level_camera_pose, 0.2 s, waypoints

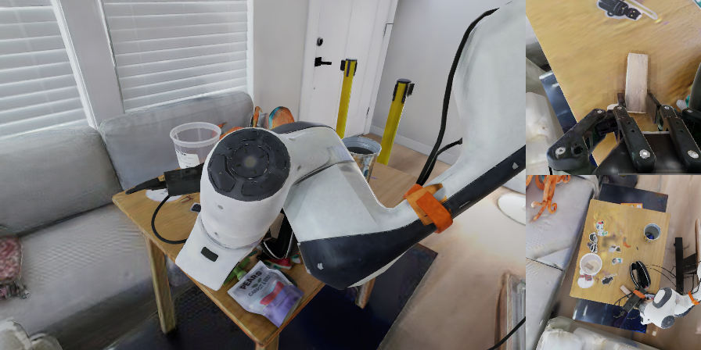R -62 420 404, -16 84 52, 95 0 30, 33. Camera 436, 0 53 85, 100 -1 0
R484605351484584552595500530033

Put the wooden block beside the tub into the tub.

R485605351483584552595500530013
